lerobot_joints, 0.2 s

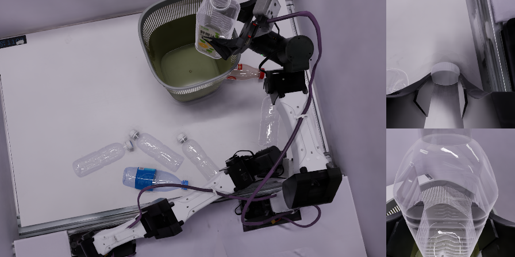R joints -3 106 90 32 -55 15, 516 -185 390, 59 79 17, 80 -59 -2, 72. L joints -74 155 138 -28 21 19, 136 -341 31, -16 -73 -66, -98 21 0, 38. Camera 226 -78 1030, 9 -1 -100, -20 -98 0
{"right_j1.pos": -2.7, "right_j2.pos": 105.8, "right_j3.pos": 90.1, "right_j4.pos": 32.4, "right_j5.pos": -54.8, "right_j6.pos": 15.3, "right_grip.pos": 84, "left_j1.pos": -73.7, "left_j2.pos": 155.3, "left_j3.pos": 138.0, "left_j4.pos": -28.0, "left_j5.pos": 21.2, "left_j6.pos": 19.3, "left_grip.pos": 44}

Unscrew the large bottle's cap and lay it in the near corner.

{"right_j1.pos": -2.2, "right_j2.pos": 106.4, "right_j3.pos": 88.5, "right_j4.pos": 34.7, "right_j5.pos": -54.8, "right_j6.pos": 15.3, "right_grip.pos": 66, "left_j1.pos": -74.5, "left_j2.pos": 158.8, "left_j3.pos": 142.8, "left_j4.pos": -29.0, "left_j5.pos": 20.3, "left_j6.pos": 16.9, "left_grip.pos": 29}
